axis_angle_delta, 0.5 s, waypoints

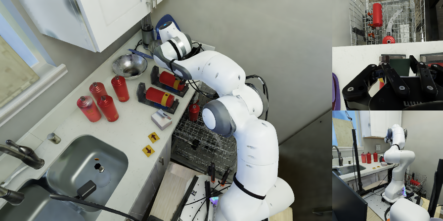R 471 -509 162, -33 -14 -93, 5 98 -17, 46. Camera 249 197 878, 25 -50 -83, -89 -45 0

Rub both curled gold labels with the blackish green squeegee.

position: -0.2 -2.2 -0.1; rotation: -0.37 0.88 -0.29 6.2; gripper: 3.0
